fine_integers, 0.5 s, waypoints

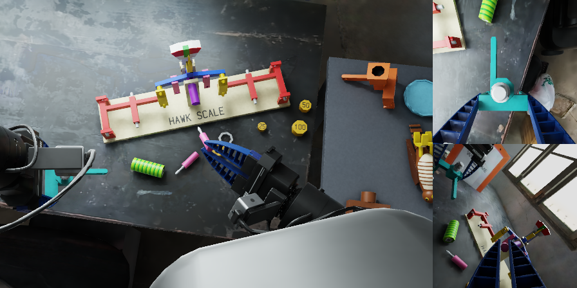R 332 -32 143, 75 66 -7, 49 -48 73, 12. L 351 253 105, -2 -13 -99, -99 12 0, 68. Camera 126 7 869, 28 -7 -96, -23 -97 0
33174,-3235,14335,16174,15653,20986,1150,35090,25289,10465,20167,-22724,1339,6795

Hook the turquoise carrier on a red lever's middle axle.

33192,-3261,14315,16177,15651,20979,0,47257,15653,14134,19648,-20522,4224,2681
